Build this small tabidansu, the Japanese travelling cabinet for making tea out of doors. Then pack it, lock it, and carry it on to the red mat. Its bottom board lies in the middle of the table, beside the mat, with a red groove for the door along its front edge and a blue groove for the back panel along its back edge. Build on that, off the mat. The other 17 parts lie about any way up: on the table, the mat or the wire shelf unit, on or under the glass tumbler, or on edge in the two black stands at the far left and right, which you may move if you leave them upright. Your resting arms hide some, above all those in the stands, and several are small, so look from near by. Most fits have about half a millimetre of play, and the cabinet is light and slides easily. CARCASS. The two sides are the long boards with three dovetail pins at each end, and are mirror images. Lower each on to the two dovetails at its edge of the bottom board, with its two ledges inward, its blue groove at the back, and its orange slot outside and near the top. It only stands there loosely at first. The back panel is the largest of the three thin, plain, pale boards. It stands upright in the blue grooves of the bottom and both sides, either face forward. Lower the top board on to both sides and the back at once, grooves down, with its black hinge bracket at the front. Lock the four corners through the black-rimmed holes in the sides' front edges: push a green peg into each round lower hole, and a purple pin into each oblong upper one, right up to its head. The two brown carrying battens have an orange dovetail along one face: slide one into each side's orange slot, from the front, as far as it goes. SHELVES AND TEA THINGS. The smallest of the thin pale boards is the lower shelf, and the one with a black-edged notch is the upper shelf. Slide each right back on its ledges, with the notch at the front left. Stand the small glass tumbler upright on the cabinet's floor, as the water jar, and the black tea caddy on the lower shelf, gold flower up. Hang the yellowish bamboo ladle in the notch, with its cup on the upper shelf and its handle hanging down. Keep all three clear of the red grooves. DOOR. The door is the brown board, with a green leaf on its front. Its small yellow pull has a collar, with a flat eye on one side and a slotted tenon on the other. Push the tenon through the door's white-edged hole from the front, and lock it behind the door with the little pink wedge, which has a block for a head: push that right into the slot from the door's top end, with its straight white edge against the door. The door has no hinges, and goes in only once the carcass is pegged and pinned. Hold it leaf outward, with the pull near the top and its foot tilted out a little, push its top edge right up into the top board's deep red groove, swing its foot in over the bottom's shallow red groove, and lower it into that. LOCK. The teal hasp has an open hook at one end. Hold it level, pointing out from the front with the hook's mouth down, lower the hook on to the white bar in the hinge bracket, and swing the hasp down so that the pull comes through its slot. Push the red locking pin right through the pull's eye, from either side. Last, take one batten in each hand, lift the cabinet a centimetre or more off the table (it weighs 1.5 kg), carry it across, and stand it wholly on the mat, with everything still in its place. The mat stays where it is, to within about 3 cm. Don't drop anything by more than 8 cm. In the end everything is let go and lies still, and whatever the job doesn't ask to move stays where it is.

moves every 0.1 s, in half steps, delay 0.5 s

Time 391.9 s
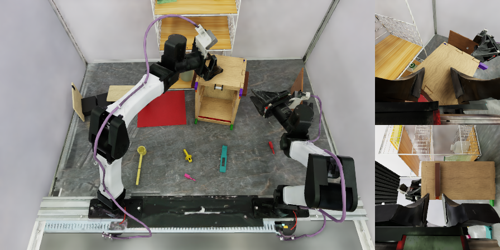C560 R557683391454500589500600501036 L523665412585520548548503413069

L497532497492502506500
L497532497492502506500
L497532497492502506500
R502496507500502497534 L497524497493502505500
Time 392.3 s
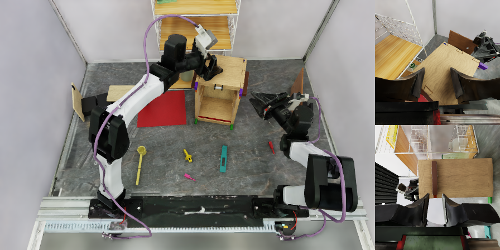C560 R556685390452502588500600498036 L523665412585520548548503413069

R503492511503504494534 L499514499493502505500
R506480527505508486525 L497494500494502503500
R509464541509512478500 L497476500499500501500
R514442564514520470500 L499468501
R518428578517524461500 L499458507
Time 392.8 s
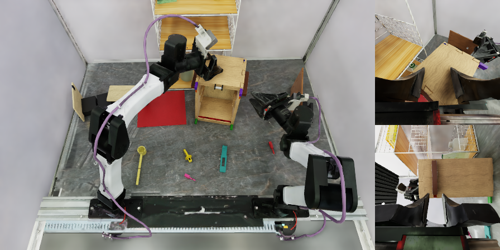C560 R556685390452502588500600498045 L523665412585520548548503413069

R517426583516528455500 L501460511507500495500
R521432584513530450500 L501460514510498492500
R519460563507526463500 L501460517511498491500
R518468560501526460500 L498454517511498491500
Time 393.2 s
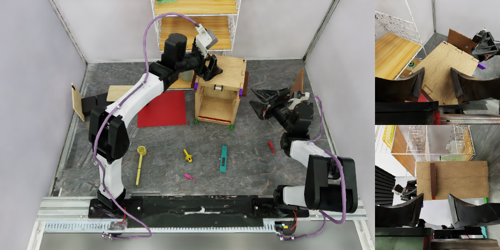C560 R558684393455504589508600499070 L523665411585524547548501412069

R514470562498526458500 L498450517514498491500
R507454566499526450500 L481442521515500489500
R500438565503526446500 L467436524521502486500
R494450554499522445500 L439430531528504484462
